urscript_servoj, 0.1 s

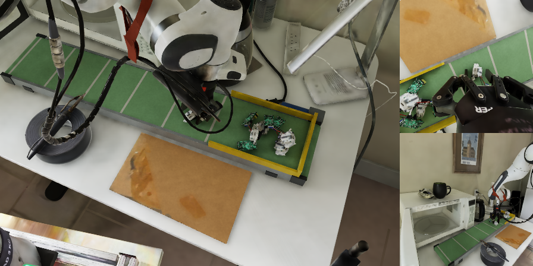R joints -18 28 -15 -120 18 137 -15, 455 -273 64, -10 16 -98, 53 85 9, 53. Camera -52 -413 818, 51 12 -85, 23 -97 0
servoj([-0.3078, 0.4859, -0.2605, -2.1014, 0.3109, 2.3880, -0.2647])
rq_move(103)

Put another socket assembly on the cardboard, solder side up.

servoj([-0.3056, 0.4797, -0.2640, -2.1010, 0.3039, 2.3781, -0.2558])
rq_move(104)
